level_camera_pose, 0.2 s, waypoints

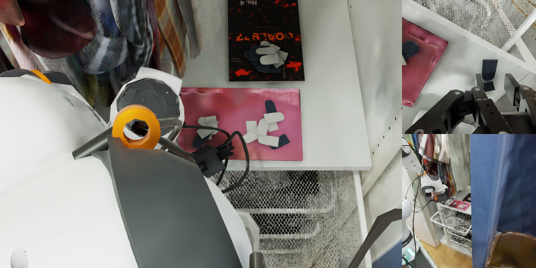R -125 837 384, -17 94 29, -87 0 -50, 32. Camera 869, -2 90 44, 100 2 0
R469709346483594529413500450032

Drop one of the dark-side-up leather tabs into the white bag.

R468713347483594529414500450032
